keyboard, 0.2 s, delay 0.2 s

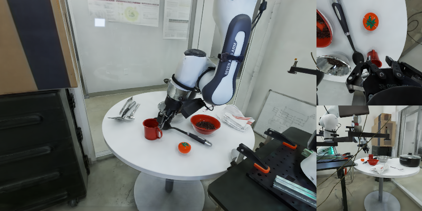R 39 386 589, -25 95 18, -65 -2 -76, 54. Camera 506, 1 45 89, 100 -3 0

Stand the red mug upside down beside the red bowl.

> w1
